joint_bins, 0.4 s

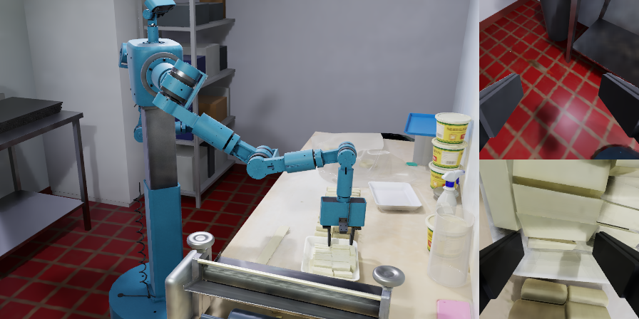R joints 146 -63 106 43 1 -103 -97, 433 -797 39, 0 0 -100, -91 41 0, 64. L joints -79 -89 105 -100 18 45 -21, 519 420 -71, 72 1 -69, 0 -100 -1, 72. Torso joints 345. Base. Head -46 49. Camera -398 -2076 876, 33 88 -34, 94 -35 0

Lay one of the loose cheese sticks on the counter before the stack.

128 129 128 127 128 128 127 173 128 128 128 128 128 128 128 255 128 128 128 128 128 128
